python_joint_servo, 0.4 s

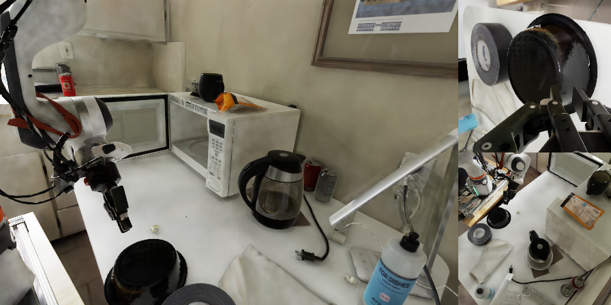R joints 8 9 20 -162 -57 124 83, 244 -12 84, -2 -75 -66, 2 66 -75, 20. Camera 69 -478 483, 70 60 -39, 67 -74 7
arm.servo_j([0.144, 0.156, 0.348, -2.833, -0.987, 2.156, 1.441])
arm.gripper.move(0.020)

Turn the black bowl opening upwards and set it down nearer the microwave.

arm.servo_j([0.186, 0.214, 0.371, -2.797, -0.972, 2.080, 1.479])
